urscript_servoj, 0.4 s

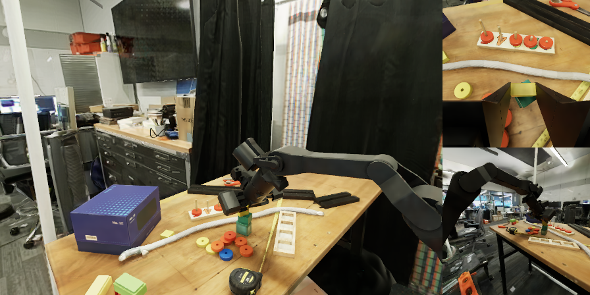R joints 3 123 116 -44 13 15, 562 -7 88, 63 -18 -76, -29 -96 -1, 29. Camera 142 470 439, 70 -66 -25, -69 -72 -4
servoj([0.0549, 2.1437, 2.0263, -0.7748, 0.2199, 0.2683])
rq_move(170)

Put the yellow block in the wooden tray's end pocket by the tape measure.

servoj([0.0527, 2.1110, 2.0854, -0.8674, 0.2184, 0.2664])
rq_move(185)
